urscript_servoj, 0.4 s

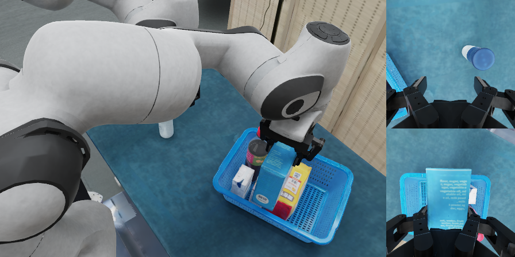R joints -26 -14 25 -131 7 118 106, 479 -241 316, 0 0 -100, -42 91 0, 53. L joints 10 -13 -27 -142 -7 131 121, 429 117 235, 0 0 -100, -4 100 0, 77. Camera 60 -496 947, 35 53 -77, 83 -55 0
servoj([-0.4476, -0.2362, 0.4360, -2.2800, 0.1190, 2.0618, 1.8424]) # right
rq_move(97) # right
servoj([0.1701, -0.2226, -0.4689, -2.4848, -0.1263, 2.2781, 2.1139]) # left
rq_move(24) # left

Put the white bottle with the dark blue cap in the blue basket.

servoj([-0.4800, -0.0908, 0.4318, -2.1600, 0.0407, 2.0788, 1.8478]) # right
rq_move(217) # right
servoj([0.1838, -0.2891, -0.4006, -2.6031, -0.1488, 2.3244, 2.2386]) # left
rq_move(23) # left
